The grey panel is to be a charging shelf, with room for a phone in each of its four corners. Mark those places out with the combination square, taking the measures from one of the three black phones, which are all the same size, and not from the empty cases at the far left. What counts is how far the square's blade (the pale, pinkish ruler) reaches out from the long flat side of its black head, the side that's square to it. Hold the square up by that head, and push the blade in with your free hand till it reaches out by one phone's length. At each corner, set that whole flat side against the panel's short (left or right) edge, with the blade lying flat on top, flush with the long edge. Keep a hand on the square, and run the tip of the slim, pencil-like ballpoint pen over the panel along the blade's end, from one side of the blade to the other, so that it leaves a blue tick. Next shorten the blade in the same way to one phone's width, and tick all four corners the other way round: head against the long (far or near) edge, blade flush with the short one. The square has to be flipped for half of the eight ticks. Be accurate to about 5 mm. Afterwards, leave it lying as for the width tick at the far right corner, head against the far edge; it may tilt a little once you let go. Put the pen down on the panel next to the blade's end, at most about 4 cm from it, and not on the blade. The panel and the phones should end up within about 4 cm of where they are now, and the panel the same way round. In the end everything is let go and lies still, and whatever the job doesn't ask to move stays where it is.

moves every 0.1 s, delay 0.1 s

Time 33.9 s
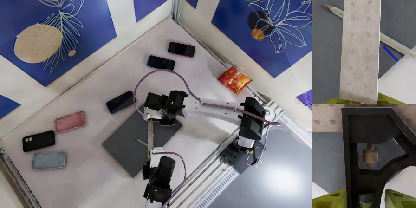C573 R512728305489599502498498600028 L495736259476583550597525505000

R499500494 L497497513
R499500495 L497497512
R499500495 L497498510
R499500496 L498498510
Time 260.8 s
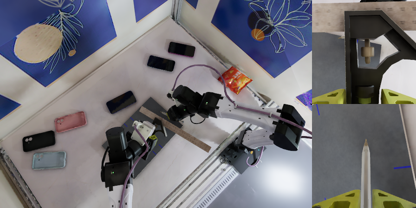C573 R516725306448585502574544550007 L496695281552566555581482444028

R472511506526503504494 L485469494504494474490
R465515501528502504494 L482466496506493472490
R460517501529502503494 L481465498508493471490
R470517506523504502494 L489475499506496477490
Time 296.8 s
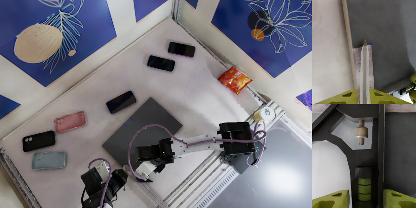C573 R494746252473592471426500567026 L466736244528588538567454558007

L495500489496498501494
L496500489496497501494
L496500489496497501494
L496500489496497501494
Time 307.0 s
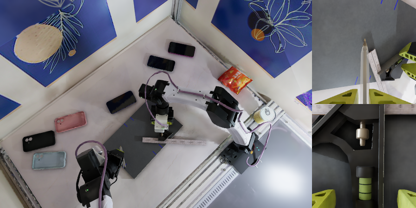C573 R508743301500591458400502504049 L466714264526583550532444576007

R498499501
R498495501
R498486501
R497477502
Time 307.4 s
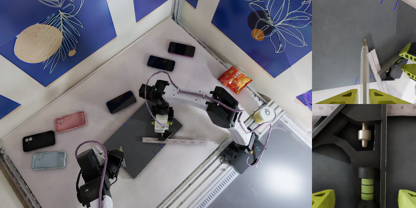C573 R509743300501590457400503504050 L466714264526583550532444576007

R495471503502502503500
R494469503502504504500
R495475502502510504500
R495483502502515504500
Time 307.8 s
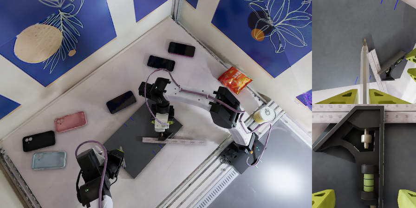C573 R509737301500590457400503504050 L466714264527583550532444576007

R495490501501521504500
R493496501501524505500
R486499503502528508500
R481499505503529510500
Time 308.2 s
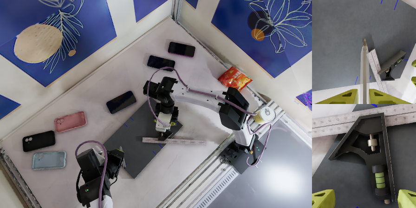C573 R512733299496590458402505521050 L466714264527583550532444576007

R478497507504531511500
R476496508504531512500
R475497509504532512500
R475497509504532512500
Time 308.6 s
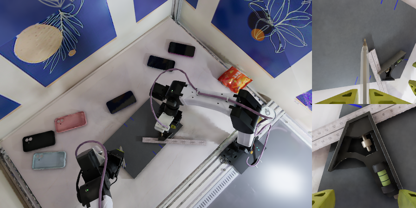C573 R513733298484591462412503547050 L466714264526583550532444576007

R474496509504532513500
R474495510505531513500
R474494511506531513500
R473494511507531512500
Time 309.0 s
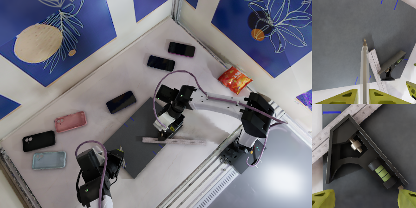C573 R514734298471591469429502570050 L466714264527583550532444576007

R473494511508531512500
R473493513508532512500
R474492514508533513500
R474491515508533514500
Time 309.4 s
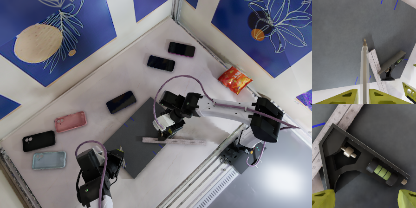C573 R514735297464591480450500587050 L466714264527583550532444576007

R475490515509533514500
R474489516509533514500
R474487516509534515500
R474487516508534515500
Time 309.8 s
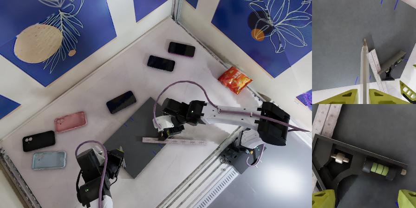C573 R514736297460591493475496597050 L466714264527583550532444576007

R475486516508534516500
R475485516508534516500
R476484516509535516500
R477483516509535517500
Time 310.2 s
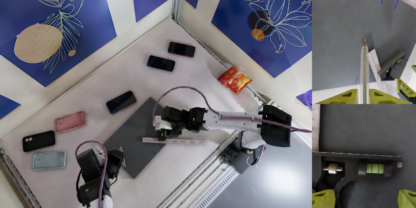C573 R513736296459591507502493600050 L466714264527583550532444576007

R478483516509535517500
R479484516508535517500
R479484515508535517500
R479485515508536517500
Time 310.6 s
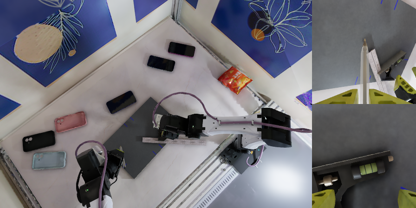C573 R513736297461589523530489595050 L466714264527583550532444576007

R479486514508536516500
R480487514508536515500
R482489513508535514500
R485491513508535513500
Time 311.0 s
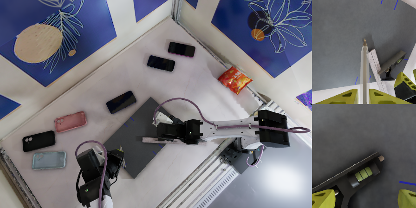C573 R511735297465586536556489582050 L466714264527583550532444576007

R487492512508535512500
R488493511508535512500
R489493510508534511500
R491494510508534511500
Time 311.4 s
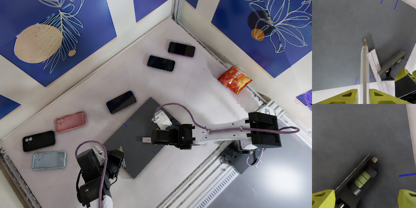C573 R510734297474584547578490562050 L466714264527583550532444576007

R492496510508534510500
R494497509509533510500
R495498508509532509500
R496498507509531509500
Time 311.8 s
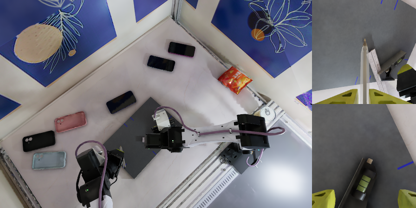C573 R509734297486583554593492536050 L466714264527583550532444576007

R495498507509528508500
R496499507510525508500
R496500506510521506500
R496501506510518506500
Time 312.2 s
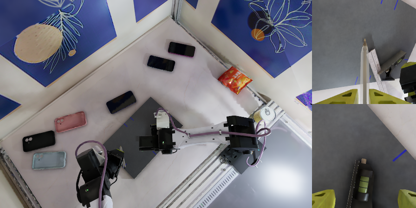C573 R509734297498583556599495511050 L466714264527583550532444576007

R495505506509513505500
R495508506509509505500
R493509506509506504500
R491508506509504504500
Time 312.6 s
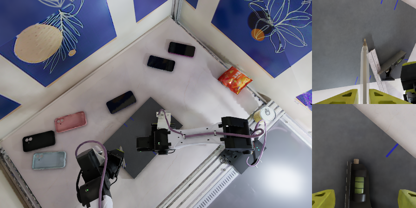C573 R510735297504582557600496498050 L466714264527583550532444576007

R491509506509503503500
R490509506509502503500
R490510506509501503500
R490508506509500503500
